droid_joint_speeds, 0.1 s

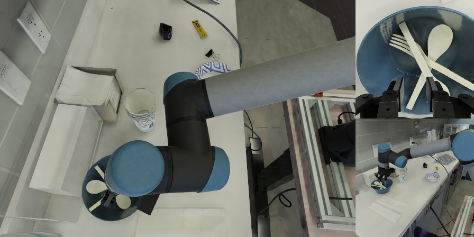R joints -171 -57 76 -127 -100 -152, 748 215 105, 33 -12 -94, 34 94 0, 26. Camera 591 331 685, 3 -46 -89, -100 -7 0

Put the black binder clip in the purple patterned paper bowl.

[-0.19, -0.30, -0.01, 0.72, -0.13, 1.24, 0.50]
